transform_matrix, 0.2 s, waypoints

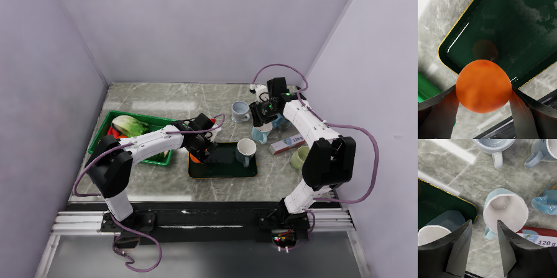R 390 -234 157, 45 25 -86, 48 -87 0, 42. L 266 29 89, 27 -28 -92, -71 -70 1, 75. Camera -124 9 863, 51 -3 -86, -2 -100 2
right matrix: 0.752 0.485 0.447 0.390 0.417 -0.875 0.248 -0.234 0.511 0.000 -0.859 0.157; gripper: 0.042
left matrix: 0.650 -0.712 0.266 0.266 -0.655 -0.702 -0.280 0.029 0.386 0.007 -0.922 0.089; gripper: 0.075

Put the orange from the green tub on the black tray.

right matrix: 0.740 0.491 0.459 0.398 0.416 -0.871 0.261 -0.232 0.528 -0.002 -0.849 0.159
left matrix: 0.635 -0.717 0.287 0.269 -0.656 -0.697 -0.290 0.023 0.408 -0.004 -0.913 0.084; gripper: 0.034
